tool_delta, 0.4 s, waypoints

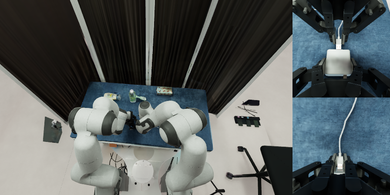R -17 1218 501, 0 100 0, 2 0 -100, 13. L -82 1226 500, 67 74 2, 2 0 -100, 47. Camera 1250, -1 85 53, 100 1 0

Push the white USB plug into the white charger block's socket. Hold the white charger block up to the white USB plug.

R489500502500500500488 L500500500500500500460
